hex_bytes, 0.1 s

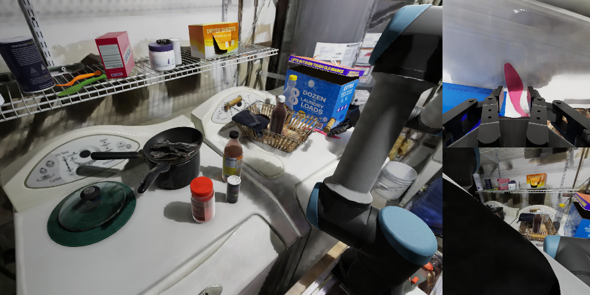R 531 535 878, -46 81 37, -63 0 -78, 34. Camera 561, 1 59 81, 100 -2 0

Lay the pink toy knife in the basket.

8007FD8068008008009A2
